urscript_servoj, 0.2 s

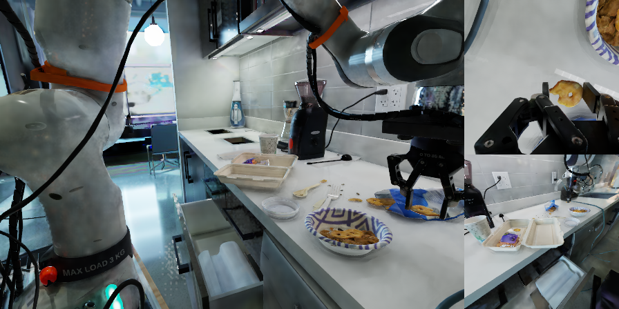R joints -29 17 -2 -114 1 130 -39, 512 -315 73, -1 0 -100, -10 99 0, 44. Camera -13 -449 290, 55 80 -24, 82 -58 -4
servoj([-0.5123, 0.2895, -0.0426, -1.9817, 0.0167, 2.2692, -0.6799])
rq_move(120)

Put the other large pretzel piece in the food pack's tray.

servoj([-0.4678, 0.2294, -0.0123, -2.0259, 0.0035, 2.2540, -0.6770])
